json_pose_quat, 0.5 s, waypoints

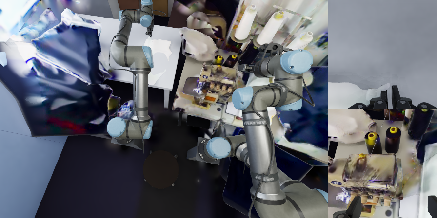R 372 -351 432, 49 2 -87, 2 -100 -1, 88. L 868 307 62, 5 2 -100, 99 -15 5, 9. Camera -146 -14 1092, 33 7 -94, 20 -98 0
{"right": {"position": [0.372, -0.351, 0.432], "rotation": [0.007, -0.967, -0.009, -0.255], "gripper": 0.088}, "left": {"position": [0.868, 0.307, 0.062], "rotation": [0.008, 0.759, 0.650, 0.027], "gripper": 0.009}}

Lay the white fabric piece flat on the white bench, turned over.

{"left": {"position": [0.895, 0.307, 0.032], "rotation": [0.041, 0.764, 0.643, 0.032], "gripper": 0.000}}
